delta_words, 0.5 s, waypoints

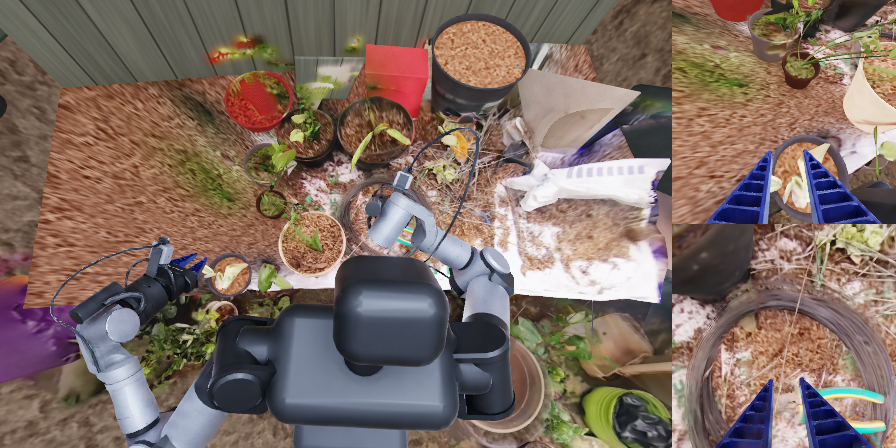R 164 1046 416, 15 83 53, 93 7 -36, 26. L -361 946 229, 37 61 70, 92 -12 -37, 30. Camera 1157, 0 95 32, 100 0 0

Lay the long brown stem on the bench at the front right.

R left 5 down 55 away 18 tipnear 5 cw 16 tipright 2 open 1 L right 0 close 1
